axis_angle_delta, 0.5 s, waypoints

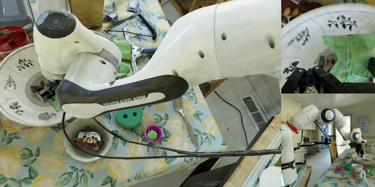R 712 318 84, 19 5 -98, -6 100 4, 70. Camera 379 432 720, 22 -43 -88, -69 -70 17

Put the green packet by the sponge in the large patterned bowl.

position: 2.4 3.6 -3.8; rotation: 0.69 -0.10 -0.72 2.3; gripper: 5.0
